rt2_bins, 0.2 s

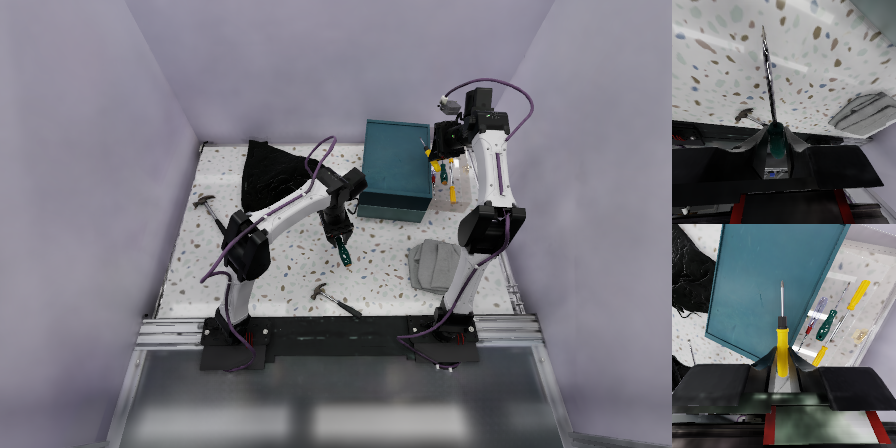R 469 -294 243, 52 31 -79, 26 -95 -19, 17. L 238 -1 131, 3 -3 -100, 28 -96 4, 22. Camera -173 12 964, 49 0 -87, -1 -100 0

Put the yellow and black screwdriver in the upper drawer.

0 144 119 128 136 124 110 255 127 107 133 128 128 148 255
